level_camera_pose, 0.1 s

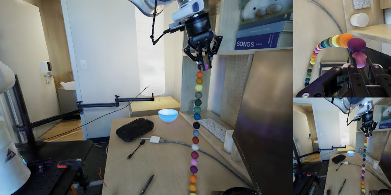R 211 41 519, 31 95 9, 95 -31 -2, 18. Camera 456, -1 28 96, 100 3 0
R553510380531595509595469498018

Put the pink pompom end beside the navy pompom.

R555511381533594507594467496000
